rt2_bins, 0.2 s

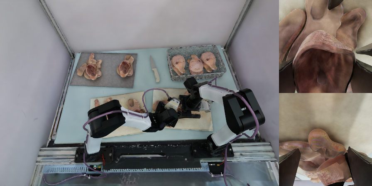R 229 -174 28, 2 15 -99, -100 5 -1, 83. L 208 -105 28, 69 -44 -58, -56 -83 -4, 76. Camera -200 16 931, 53 4 -85, -2 -100 -6

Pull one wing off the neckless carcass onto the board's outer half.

0 128 128 128 128 128 127 1 128 128 128 128 128 128 90
